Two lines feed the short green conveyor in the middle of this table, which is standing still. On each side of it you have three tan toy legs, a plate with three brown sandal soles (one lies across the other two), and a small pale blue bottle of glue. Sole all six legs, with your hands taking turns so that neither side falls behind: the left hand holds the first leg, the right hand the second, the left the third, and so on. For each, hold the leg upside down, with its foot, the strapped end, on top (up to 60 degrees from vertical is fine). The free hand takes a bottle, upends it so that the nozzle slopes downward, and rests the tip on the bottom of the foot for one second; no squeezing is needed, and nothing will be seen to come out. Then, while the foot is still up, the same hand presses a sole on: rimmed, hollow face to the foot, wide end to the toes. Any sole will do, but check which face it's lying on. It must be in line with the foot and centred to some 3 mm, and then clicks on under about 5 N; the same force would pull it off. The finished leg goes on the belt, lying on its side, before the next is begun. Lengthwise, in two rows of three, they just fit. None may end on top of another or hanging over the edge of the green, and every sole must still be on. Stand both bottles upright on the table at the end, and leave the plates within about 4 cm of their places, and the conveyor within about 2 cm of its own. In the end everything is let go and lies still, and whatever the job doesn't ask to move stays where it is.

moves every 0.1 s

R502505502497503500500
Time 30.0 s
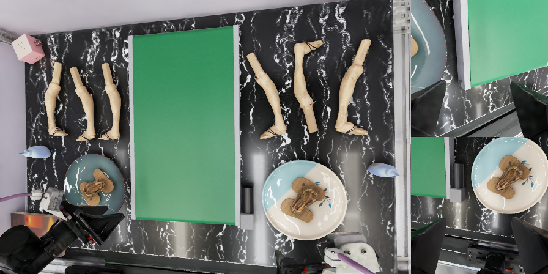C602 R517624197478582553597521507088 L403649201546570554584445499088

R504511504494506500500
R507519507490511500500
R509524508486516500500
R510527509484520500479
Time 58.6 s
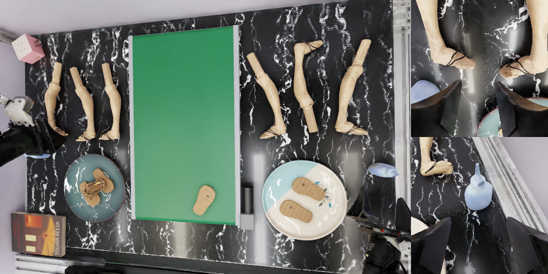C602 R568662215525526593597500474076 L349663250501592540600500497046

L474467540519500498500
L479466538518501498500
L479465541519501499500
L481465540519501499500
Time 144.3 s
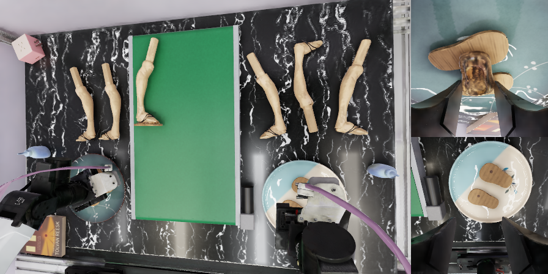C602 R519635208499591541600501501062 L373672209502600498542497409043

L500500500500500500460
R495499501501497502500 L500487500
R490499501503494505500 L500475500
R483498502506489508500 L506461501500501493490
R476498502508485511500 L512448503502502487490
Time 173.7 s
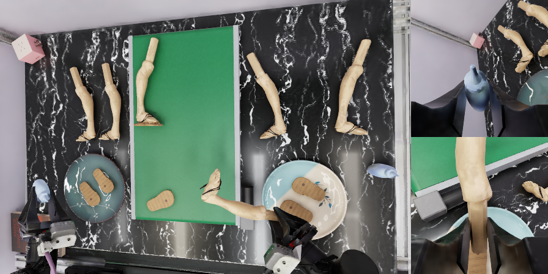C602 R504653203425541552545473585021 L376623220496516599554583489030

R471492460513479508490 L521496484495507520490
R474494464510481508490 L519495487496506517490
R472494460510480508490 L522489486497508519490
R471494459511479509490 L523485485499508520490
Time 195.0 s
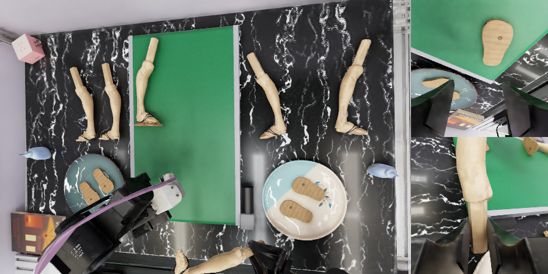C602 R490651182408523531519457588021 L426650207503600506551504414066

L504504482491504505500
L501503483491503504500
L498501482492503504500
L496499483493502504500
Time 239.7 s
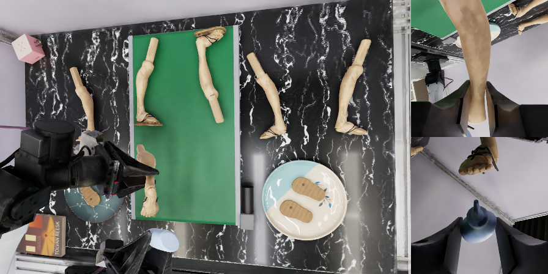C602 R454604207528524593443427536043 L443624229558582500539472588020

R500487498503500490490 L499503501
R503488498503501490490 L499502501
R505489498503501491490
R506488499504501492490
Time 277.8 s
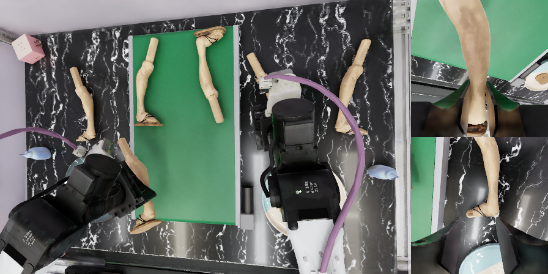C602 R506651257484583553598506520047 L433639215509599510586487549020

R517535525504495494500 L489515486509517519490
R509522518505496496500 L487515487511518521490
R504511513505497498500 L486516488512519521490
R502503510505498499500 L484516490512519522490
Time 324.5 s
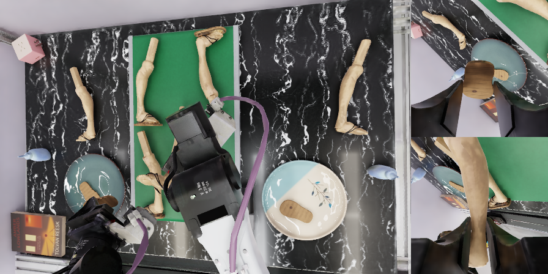C602 R451631232448585504570545446020 L415622213486580558537558428042

L523468506508524516490
L524470506508524516490
L526473506507525516490
L526475505506525517490
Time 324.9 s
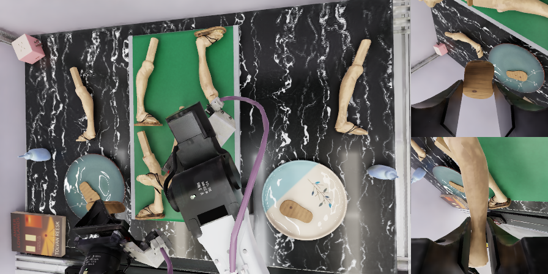C602 R451631232448585504570545446020 L421617213491577563515563424042

L527474506506525516490
L528473506506525515490
L528474505506525515490
L529474504505525515490
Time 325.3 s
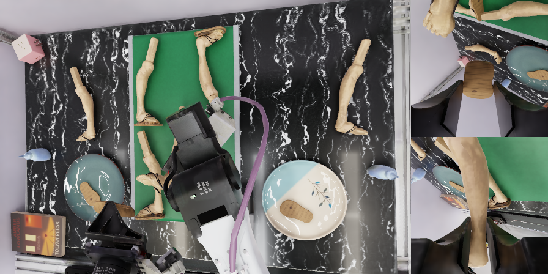C602 R451631232448585504570545446020 L430612213498576565484564425042

L530475504505526515490
L531477504504526515490
L531480504503525514490
L530482504502522512490
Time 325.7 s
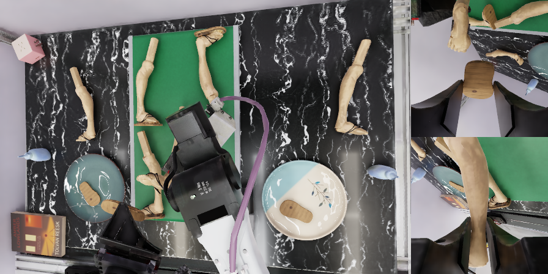C602 R451631232448585504570545446020 L437608214502575566461562432042

L528485503501519509490
L520488501501513506490
L515494503501510504490
L511497504501507502490
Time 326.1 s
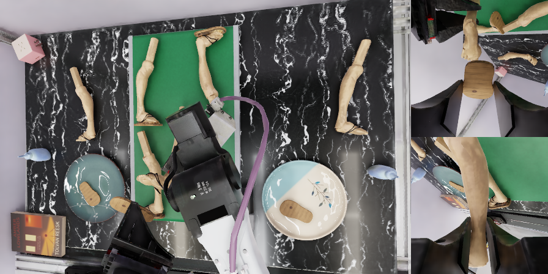C602 R451631232448585504570545446020 L443606215506576565446557438042

L510499506501505501490
L510501508502504500490
L510502510502503499490
L510502511503503499490
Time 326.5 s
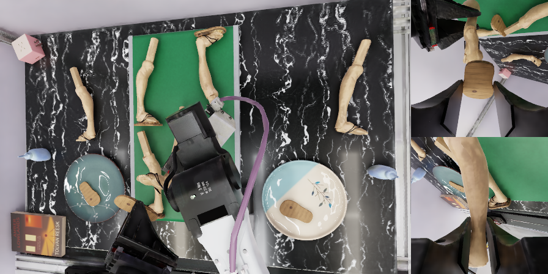C602 R451631232448585504570545446020 L444607215507577564442555440042

L509503510502503499490
L507504509
L506503508
L505501506
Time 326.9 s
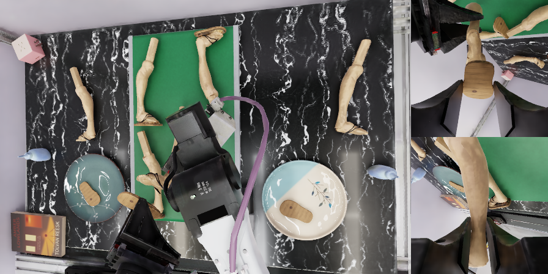C602 R451631232448585504570545446020 L445608216509577564441555441042

L505501506
L504501505
L504501505
L503501505
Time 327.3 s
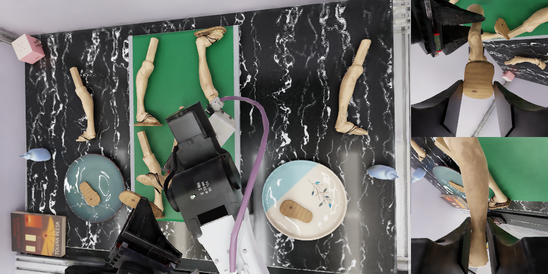C602 R451631232448585504570545446020 L446608217509576564441556442042

L502500504
L501499502
hold
hold
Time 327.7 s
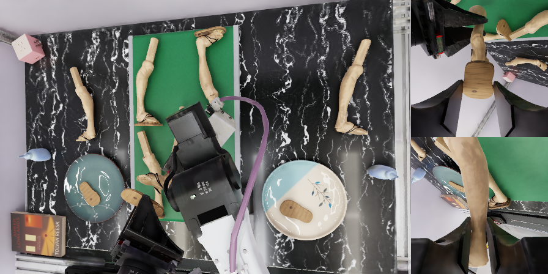C602 R451631232448585504570545446020 L447608218510576564442557442042

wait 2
L500502502502498499490
L500504504503497498490
L501506506504496496490
L501502505503496496490
L501498506503497495490
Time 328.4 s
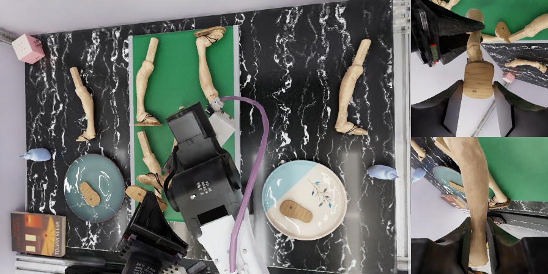C602 R451631232448585504570545446020 L447612219509575565442557442042

L500496507503497496490
L499499507502497496490
L498500505502498498490
L498500503
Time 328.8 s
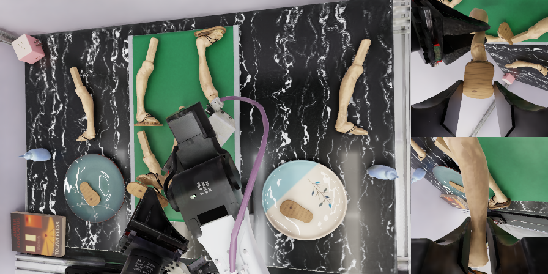C602 R451631232448585504570545446020 L447612220510574566444559442042

L498498501
L498496501
L498496501
L498496500
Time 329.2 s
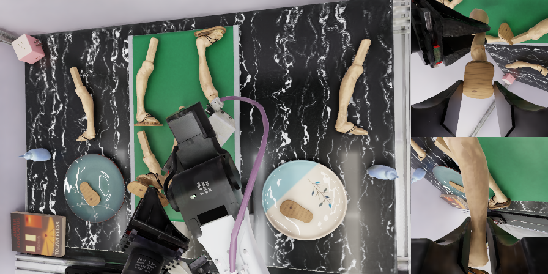C602 R451631232448585504570545446020 L448612221510574567444560442042

L498496500
L498497500
L498497499
L499497499
L499497499
L499496499
L499497499
L499498501
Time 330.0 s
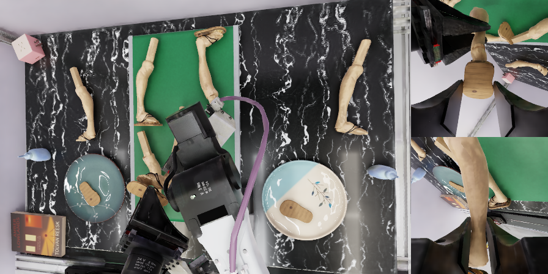C602 R451631232448585504570545446020 L447612221509573567445560442042

L499500503500499498490
L500503504
L501505505
L502508505
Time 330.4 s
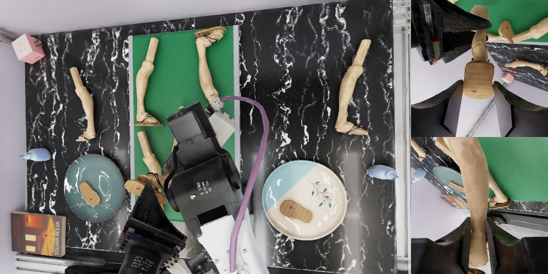C602 R451631233448585504570546445020 L447612222509573568446561442042

L503509507
L503508506
R501500498 L502509508
R501500497 L502510509
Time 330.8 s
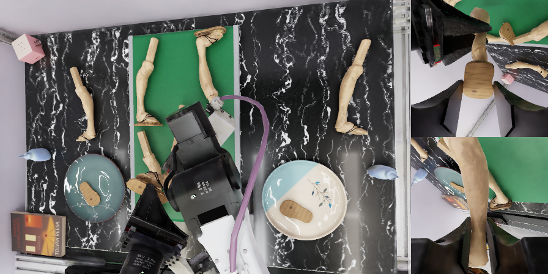C602 R451631233448585505570546446020 L447612222510573568447562442042

R500500497 L502512511
R500500496 L502514512
R499499496 L501513511
R498499495 L501513510
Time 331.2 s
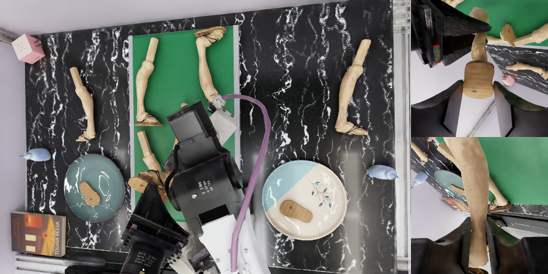C602 R452632234449586506570546445020 L448613223511572568447562443042

R498498494 L500512510
R497498494 L500511509
R497497495 L500511509
R497497495 L500511509
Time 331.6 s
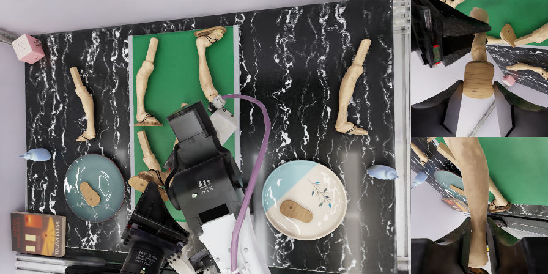C602 R452632234449586506570546445020 L448614223511572568446562443042

R497498495 L501511509
R498498496 L501509507
R498498495 L501508506
R498498495 L501509505
R499498495 L501509505
R499498495 L501508505
R499498495 L501508505
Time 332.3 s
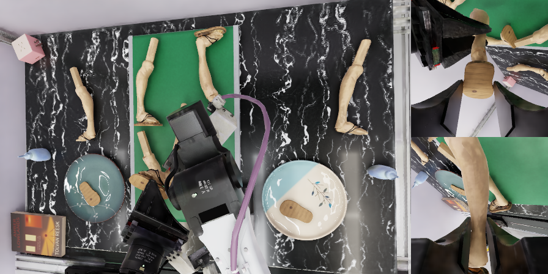C602 R452632234449586506570546445020 L448614224511573568446561443042

R499498495 L501508505
R499498496 L501508505
R499499499 L500503503
R499498498 L500502502
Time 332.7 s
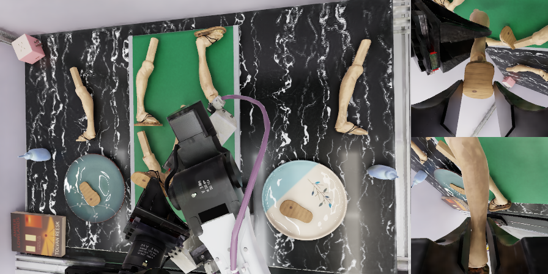C602 R452632234449586505570545445020 L448615225511573567445561442042

R499498498 L500502502
R499498498 L500503502
R499498498 L500502502
R499498498 L500502502
R499498498 L500502502
R499498498 L500502502
R499498498 L500502502
R499498498 L500502502
R499498498 L500502502
R499498498 L500499499
R499498499 L499496496
R499498499 L499496496500499500521
R499498499 L499496496500499500521
R499498499 L499496497500499500520
R503502509504503498490 L501495494
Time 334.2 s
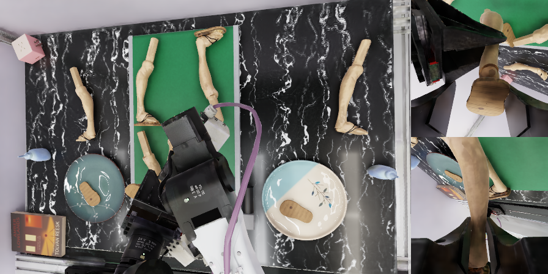C602 R449630227445584497572544446020 L445616227508573568448561440062

R509505521507506497490 L506494489500503501500
R510505521507506497490 L506494490500503501500
R509506521506506496490 L506494490500503501500
R508507518505505496490 L504486482
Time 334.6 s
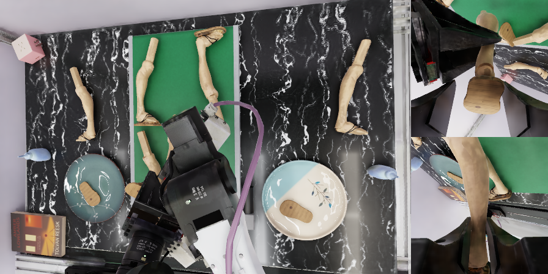C602 R449630229445584500571546447020 L446616226508573568447561441062

R506507514504504497490 L500477477499501499500
R504505509502503498490 L485476482499494494500
R502505504 L470478489499487489500
R501507506502500497490 L459488501498481486500
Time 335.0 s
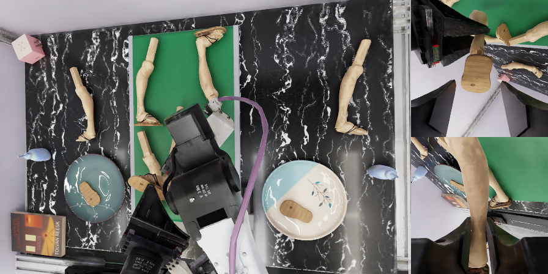C602 R451631232447585505570547447020 L446611220510573567452563439062

R501509510504498495490 L456496508497477484500
R501512518509495493490 L455507515496475484500
R500514526514492491490 L459516516494475484500
R500522531516489488490 L464519515494477483500
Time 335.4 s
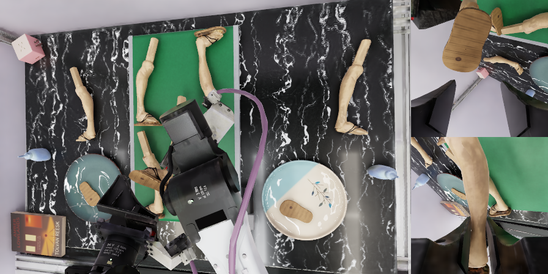C602 R452630238451586514573549452020 L434612225503574567476565428062

R501529533517488486490 L467516515495477481500
R500531533518487485490 L468514516496477480484
R499529532519486485490 L469512517497476479484
R497526534521485485490 L470512517497476479488
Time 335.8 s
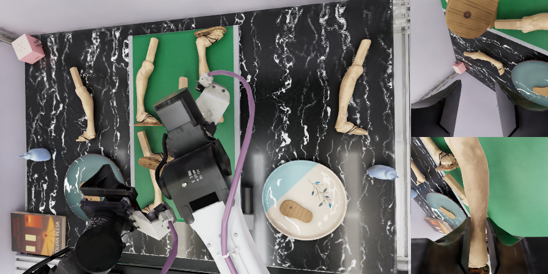C602 R453636247461589524582545466020 L424617230499577564503564423047

R496524536523485485490 L471514517497476479500
R496525538523485485490 L471517517496477480500
R496526538523485485490 L472520517495477481500
R497529539522486484490 L472522517495477482500
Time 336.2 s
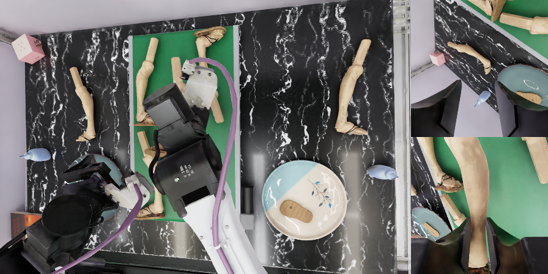C602 R454639256467586539590541485020 L414620236497579562532559426046

R497532540522486484490 L473525518494476482500
R497534538521486484490 L474527519494476482500
R496535537521487484490 L474527519494476482500
R495535535517489486490 L474524520495476482500
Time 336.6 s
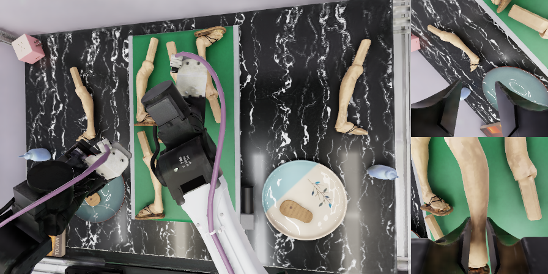C602 R455645265473582551595530501020 L405627240494583555556548433046

R494535533514491489490 L475520520497476482500
R493527526510493493490 L476518521497476482500
R494521517507495495490 L476517522498475482500
R494515510505496496490 L476517523498475483500
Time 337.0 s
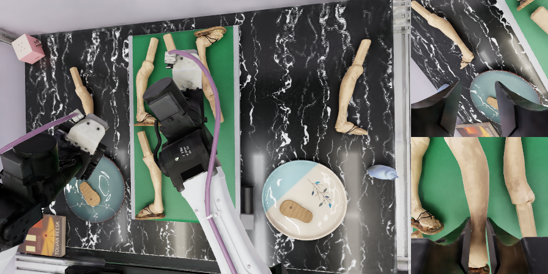C602 R454650270475579556596525508020 L396634246492587549577537448046

R495513507503497497490 L475518521498475483500
R495512505502498497490 L474519520498475483500
R495511504502498497490 L473520519497475484500
R495511504501498497490 L473519520498475484500
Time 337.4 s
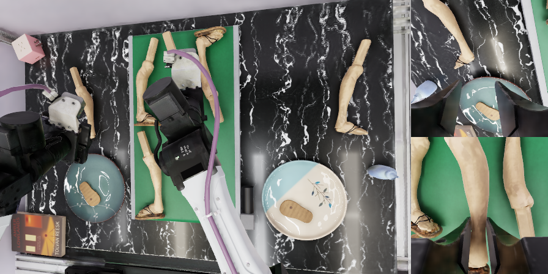C602 R454651272475578558597524510020 L387641251491589544591525468046

R496511502 L473520520498474484500
R497508500 L473521518497474485500
L473520517497475485500
R500491502 L481514512498482488500
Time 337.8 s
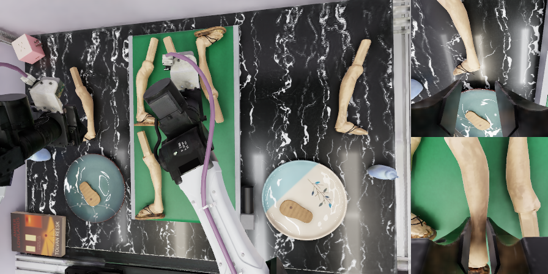C602 R453656271476579556597521511020 L378647257491591540599513492046

R500490502 L484513508498484490500
R500490502 L487511506498486491500
R500492502 L486510509498486491500
R500493501 L488511507498488492500
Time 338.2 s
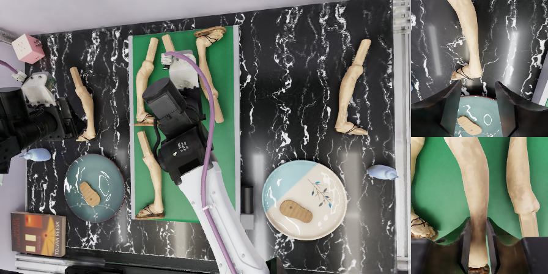C602 R453655272476578557597521511020 L374651260492592538600507505046

R501495500 L488511504498490494500
R501498499 L490510501498492495500
R501499499 L493508502499494495500
R501499498 L494509502499495496500
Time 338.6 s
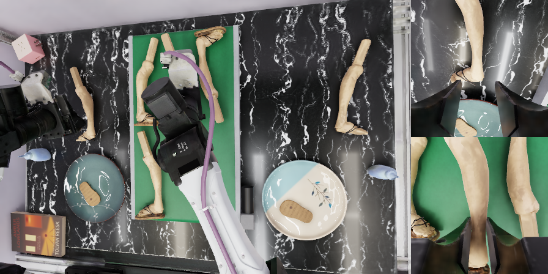C602 R453654272476578558597522511020 L372654260492593536599504512046

R501499499 L492510503499495496500
R501499499 L491510504500495496500
R501499499 L492509504500496496500
R501499499 L493506504501497497500
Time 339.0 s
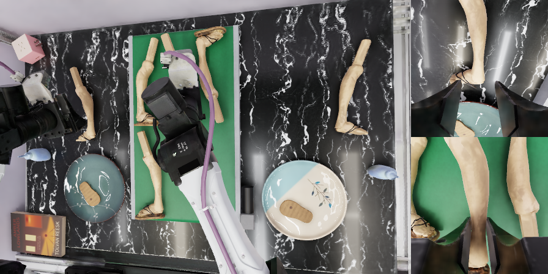C602 R453654272476578558597522511020 L371656260492594534599503516046

R501499499 L495504503501498497500
R501499499 L496504503
R501499499 L496504502
L496504501
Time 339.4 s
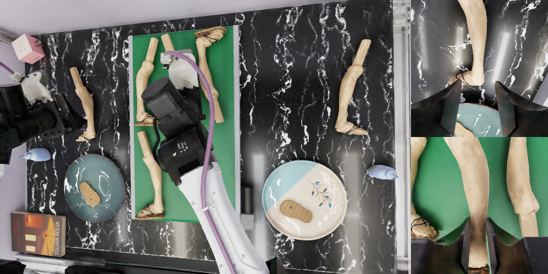C602 R453654272476578557597521511020 L371656261493593535599501517046

L496504501
L497505500
R501498500 L499505499
L501504498
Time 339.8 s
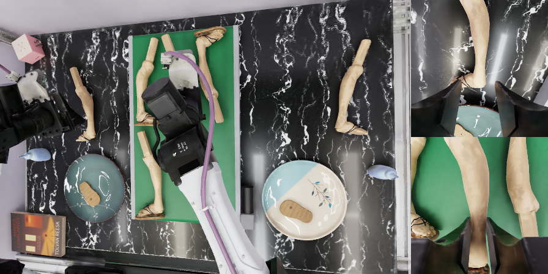C602 R453654272476579557597521511020 L370656262494593536598500518046

L501503497
L501502498
hold
hold
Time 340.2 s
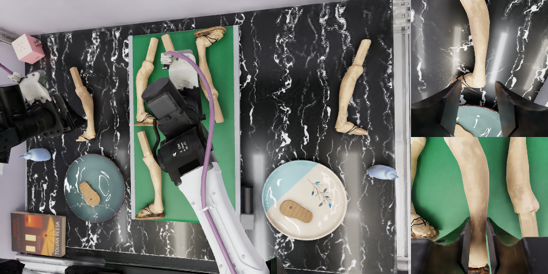C602 R453654272476579557597521511020 L370657261494593535598500518046

hold
R499507504501501501490
R499514507
R498516508
R498519509501502501490
R497524509
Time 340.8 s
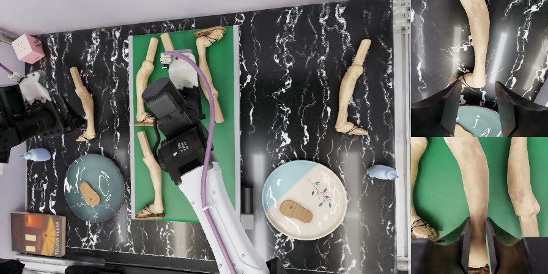C602 R452654273475577558597522512020 L370657261494593535598500518046

R498528510
R499532509500502500490
R499533508
R500536507498502499490
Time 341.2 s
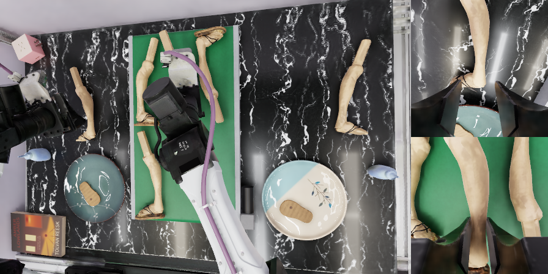C602 R452655274475576560597523512020 L370657261494593535598500518046

R501536506498502499490
R501537507498502499490
R501540507497502499490
R502538506497502499490
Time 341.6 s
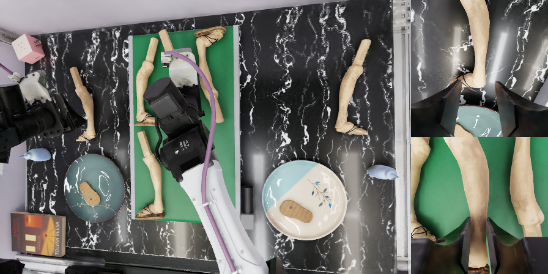C602 R451656275474575561596523512020 L370657261494593535598500518046

R502537505496502499490
R502534504497502499490
R502534503496502498490
R501533503496502498490
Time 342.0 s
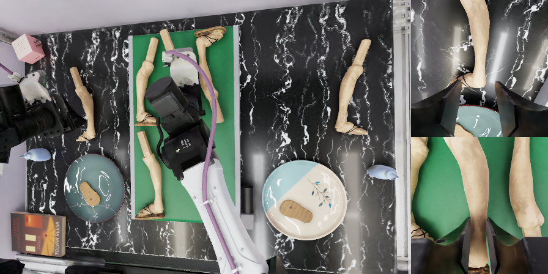C602 R452657276474575561596523512020 L370657261494593535598500518046

R501533503496502498490
R502530502497502499490
R501517503
R500502503
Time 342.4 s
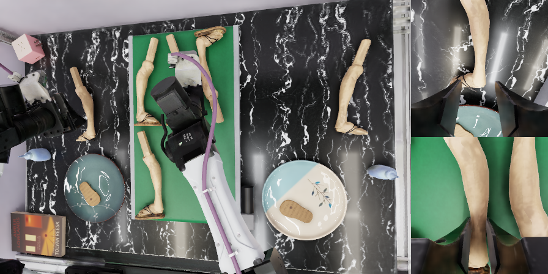C602 R452665276476577559597523510020 L370657261494593535598500518046

hold
hold
R501502498
R501502498
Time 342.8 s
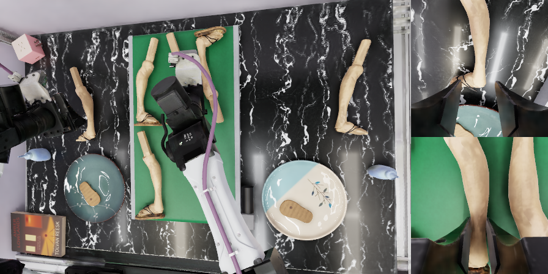C602 R452665277476576560597523509020 L370657261494593535598500518046

R501501498
R501501498
R501501498
R501500498
R501500498
R501500498
R501500498499499499520
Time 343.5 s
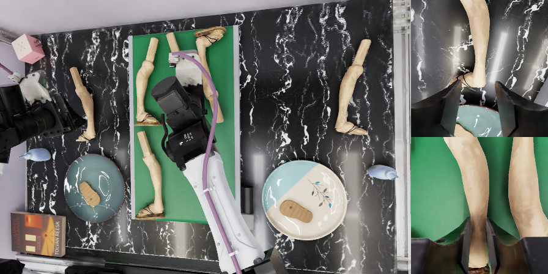C602 R452665277476576560597523509020 L370657261494593535598500518046

R501500498499500499520
R501500498499500499519
R503502497
R503503496
